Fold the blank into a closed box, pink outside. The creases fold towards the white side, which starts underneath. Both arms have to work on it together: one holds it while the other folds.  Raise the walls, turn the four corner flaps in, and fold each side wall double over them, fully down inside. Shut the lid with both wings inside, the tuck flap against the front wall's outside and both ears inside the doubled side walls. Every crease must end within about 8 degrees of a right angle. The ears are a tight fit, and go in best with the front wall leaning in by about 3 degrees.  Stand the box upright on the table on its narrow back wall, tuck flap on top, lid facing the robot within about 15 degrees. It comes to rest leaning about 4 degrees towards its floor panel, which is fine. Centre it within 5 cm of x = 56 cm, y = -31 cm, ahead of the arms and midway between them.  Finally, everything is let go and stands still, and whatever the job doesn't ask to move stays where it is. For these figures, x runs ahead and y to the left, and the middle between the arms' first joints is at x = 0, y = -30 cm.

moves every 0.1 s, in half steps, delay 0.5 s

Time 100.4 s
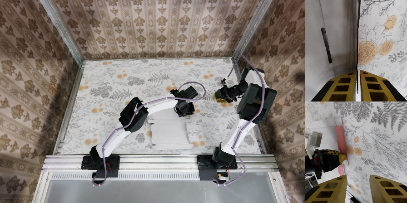C560 R588712371431572502572569499029 L556734360545589503589455512001

L502500500500498500530
L502500500500500500530
L502500502500500500520
hold
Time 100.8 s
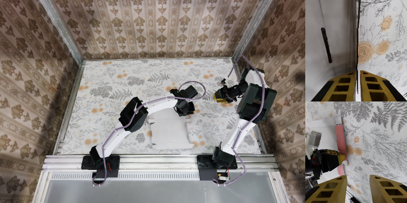C560 R588712371431572502572569499029 L557734360546589503588454512001

hold
L496506499
L496504499
hold
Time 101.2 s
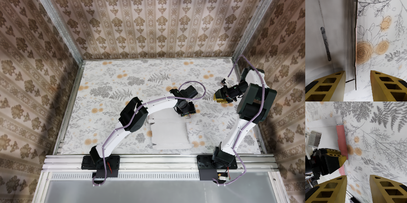C560 R588712371431572502572569499029 L557733360546589503588454511030

L486482497
L476462497
L466442497
L458424496
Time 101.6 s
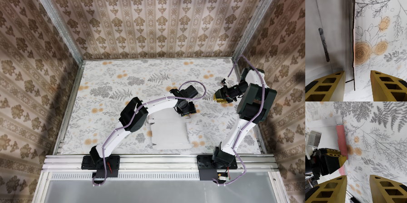C560 R588712371431572502572569499029 L557733360546589503588454511030

L438410495
L421402498
L433418497
L430424502
L427434499
L436448491
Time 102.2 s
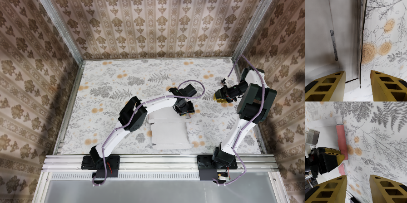C560 R588712371431572502572569499029 L553731361544590502589456512030

R486502499500498490514 L432438494
R472504498502498480514 L427430495
R472504496502496480508 L437438489
R467498491502496478500 L428452492
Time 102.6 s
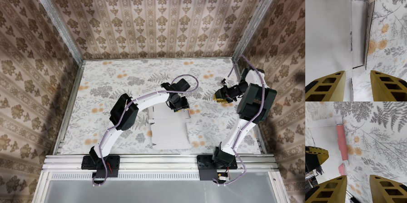C560 R588712371431572502572569499029 L543723362545589502589455513030

R473492492505496475500 L419470488
R473492491506498473500 L411486484
R469492490504498472500 L412482492505502495500
R469494492504498472500 L418476500508502491500
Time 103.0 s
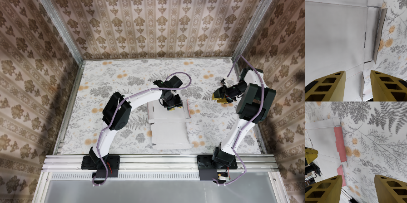C560 R586714372434575500575566499043 L533718364545589502588455513030

R473496492504498472500 L426472501510504490500
R475496493506498471500 L426472503511504488500
R475496491506498471500 L426478501510506490500
R479494492506498473500 L429480498510506490500
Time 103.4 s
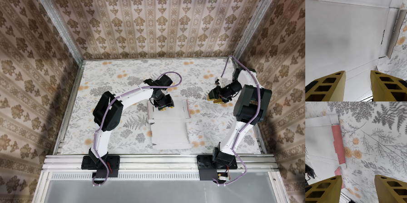C560 R581714371442581499581558501043 L519721363542591499590459516030

R487492493507500477500 L454478497510506490500
R491492494506502479500 L462476494510506490500
R493492493508502481500 L469476494510506492500
R491492494508500483500 L467478493508506491500
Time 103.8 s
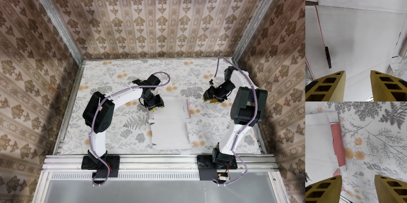C560 R576715371451587497587549503043 L506721363542591499589458517030

R491490494507498485500 L468478496507504493500
R493490494507498485500 L475478493507504493500
R495490495507498487500 L479478492507504493500
R495488495509500487500 L480478490507504493500
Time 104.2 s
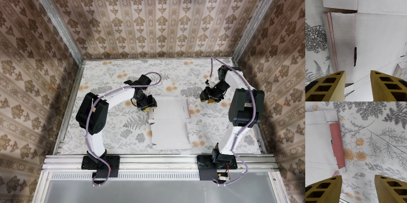C560 R574716371459591497591542504043 L498722364544590500589457515030

R495488495509500487500 L480478490507502493500
R495488495509498487500 L479478492507502493500
R495488493508498489500 L485478493507502493500
R499488494508498491500 L491476494507502493500
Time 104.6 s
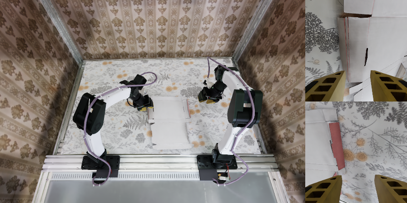C560 R572716371463593496593538504043 L493723364544590500589457515030

R501488494507500493500 L496476491507502493500
R501486494507500493500 L498476489507502493500
R501486494507500493500 L498476491507502493500
R501488496507498495500 L498476491505502495500
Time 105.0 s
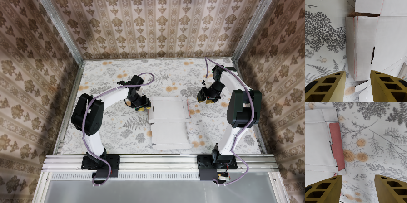C560 R571716371465594496594535505043 L490723364544590500589456515030

R500492500505498497500 L499478496505502495500
L500486498
R500504500 L499498496
R498504500 L499504496
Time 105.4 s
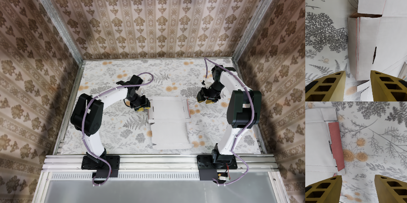C560 R571716370467594497594533505043 L490723363545589500589456514030

hold
hold
hold
hold
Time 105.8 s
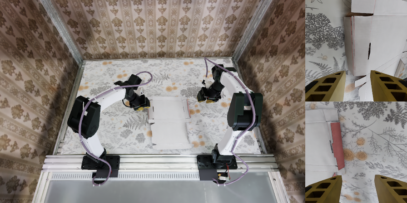C560 R571714370468595499595532506043 L490719363547588502588453512030

R494504499502484498460 L500510502501498515470
R490506500505468497460 L498520502500498531470
R486508499507452493478 L495528503499498545489
R485510501507444493500 L493536505497496556500
R487512502508440491500 L482550500493492564500
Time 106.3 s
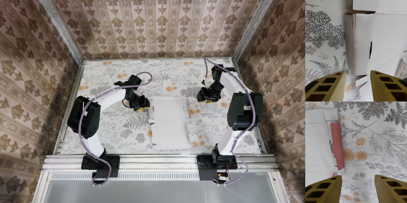C560 R571714370468595499595532506043 L490720363547588501588454512030

R489512504508440491500 L469556494492490568500
R489514506508438491500 L465554491493488556500
R488514508507438493500 L467550493494490540500
R490516508507438493500 L470546496494490527500
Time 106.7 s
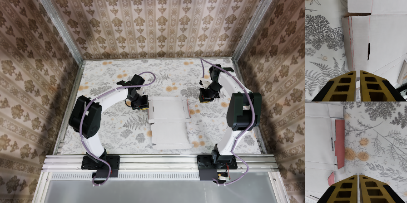C560 R568715370470596497593529522000 L493720364538592504592461507000

R490514510508436491500 L478548498495492524500
R489514512508436491500 L486546497496492522500
R487516514508436491500 L492542498496492520500
R487516516508436491500 L498536498496494518500
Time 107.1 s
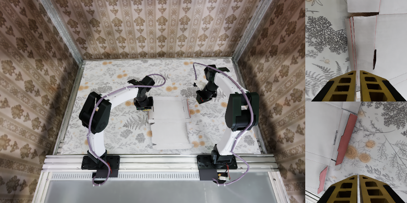C560 R565715369475597494584525548000 L492726363519598503598481508000

R489514516508438491500 L504530501497494516500
R487512516510438492500 L507530504499494514500
R489512516510438492500 L511528508499494514500
R487514516508436491500 L511530508500494512500
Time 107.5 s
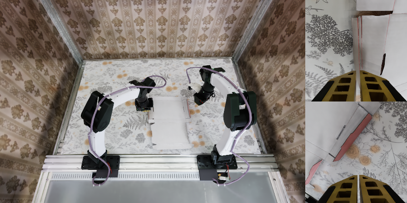C560 R561717368481598491565519574000 L491730363516599501598484510000

R489516512506438491500 L513532509500494512500
R494514511503452495500 L507530507500492512500
R494516509503454495500 L507530507500492512500
R492518509504450493500 L507530507502494513500
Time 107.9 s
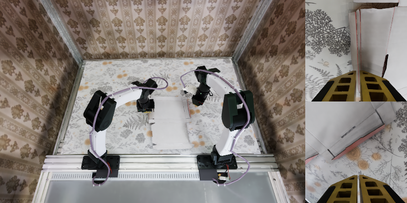C560 R558717369486599491545514588000 L493731362515599500598485510000

R487520505504442491500 L509530508502494513500
R485522503504438491500 L511532508502494513500
R494522501502454492500 L506528509502494513500
R502520502499472494500 L502524511502494513500
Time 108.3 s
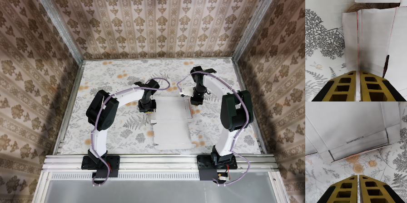C560 R556717369491599493523509597000 L495733363514599500598486510000

R505516503499484496500 L498520510502494513500
R504514501496490497500 L496520509502494513500
R504514499496492497500 L494520509502494513500
R504514499495494497500 L494522507502494513500
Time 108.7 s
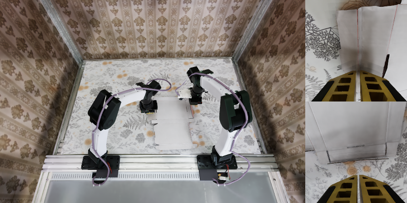C560 R553718369495600495498505600000 L497735362514599499598486510000

R504514499495494497500 L493518505502496511500
R502512498 L495510503500498508500
R502506498 L497502504
hold
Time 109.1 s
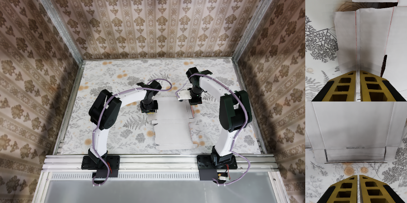C560 R553719370496600496493503600000 L497735363514599500598486511000

L495502495
L495502495
L497502493
L497502493
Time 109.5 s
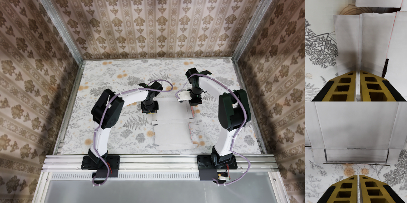C560 R553721369497600494490506599000 L497737364510599501599490512000

L497502493
L497502493
L497502495
L497502495
R489518496500502500500 L497504495
R476538489500504500500 L499506496
R478548489 L500508498
R483554492 L500510498
R491548504504506501500 L502508498
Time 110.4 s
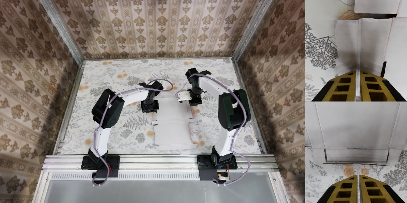C560 R553721369497600494490506599000 L497737365509600502599490512000

R494544509505506503500 L502506498
R504534509505506503500 L502506498
R515524507504506501500 L502506498
R521516508504504501500 L502506498
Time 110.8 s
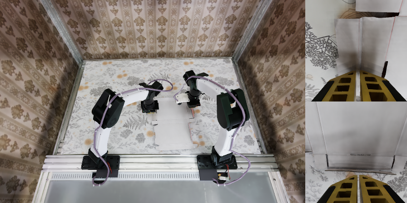C560 R551726367498600492489508599000 L497737364509600501599491512000

R529514508 L502506498
R534514505 L502506498
R532512504 L502506498
R528508504 L502506498
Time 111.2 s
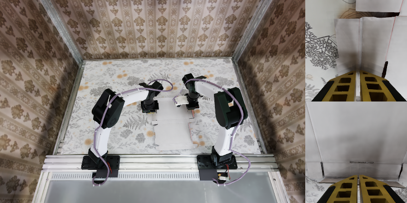C560 R551730367498600493490507599000 L497737364509600501599491512000

R518506504 L502506498
R518504504 L502504498
R520502504 L502504498
R524502503 L502504498
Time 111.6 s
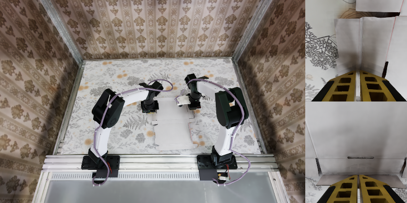C560 R555731368498600493492507599000 L497737364509600501599491512000

R524502503 L502504498
R516502501 L502504498
R510500502 L500504498
R506500501 L500504500
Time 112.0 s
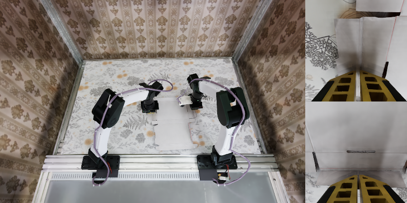C560 R557731368498600492491507599000 L496737364509600501599491512000

R506500501 L500504500
R506500501 L500504500
R505496503 L500504500
R503492505 L500504500
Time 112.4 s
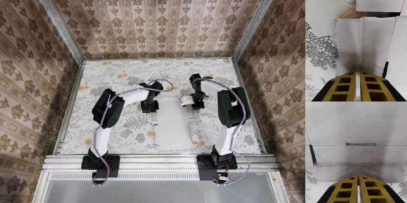C560 R559732368498600492491508599000 L497737364509600501599491512000

R501490506 L500504500
R499490504 L500504500
R497492504 L500504500
R498496502 L500504500
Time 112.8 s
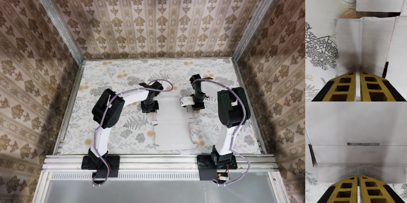C560 R560733368498600492491508599000 L497737364509600501599491512000

L500504500
L500504500
L500504500
L500504500
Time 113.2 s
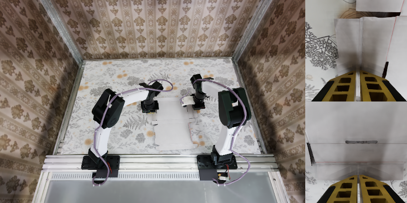C560 R560732369498600494491506599000 L497737364509600501599491512000

R496486501500502500520 L500504500
R491472502500502500520 L500504500
R487458503500502500514 L500504500
R485446505 L500504500
R463456519498502500520 L500504500
R441472529496502499520 L500504500
R442490525494502499511 L500504500
